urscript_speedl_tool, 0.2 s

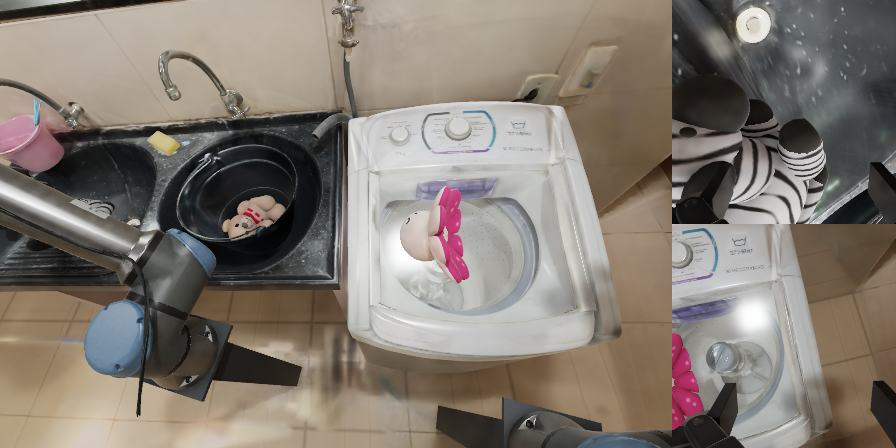R 444 303 241, 11 89 43, 97 0 -24, 87. L -952 647 500, 56 81 18, 38 -44 81, 87. Camera 716, -11 87 48, 99 12 0

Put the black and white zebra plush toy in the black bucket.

speedl(in_tool([0.000, 0.000, 0.000, 0.00, 0.00, 0.00]), a=5) # right
rq_move(1) # right
speedl(in_tool([0.007, 0.019, 0.088, -0.08, -0.14, -0.05]), a=5) # left
rq_move(1) # left
